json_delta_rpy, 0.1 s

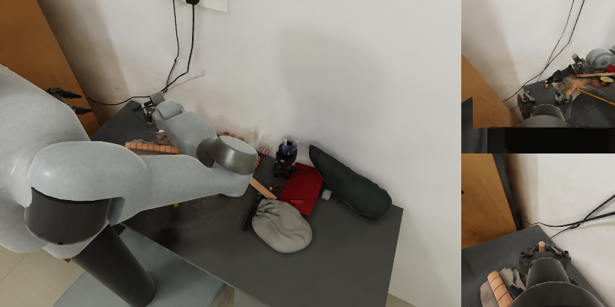R 478 253 54, 27 74 -61, 94 -34 0, 23. L 296 338 206, 78 -20 -60, -26 -97 -2, 89. Camera -48 -505 898, 51 35 -79, 57 -82 0

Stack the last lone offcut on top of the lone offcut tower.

{"right": {"grip": 0.41}}
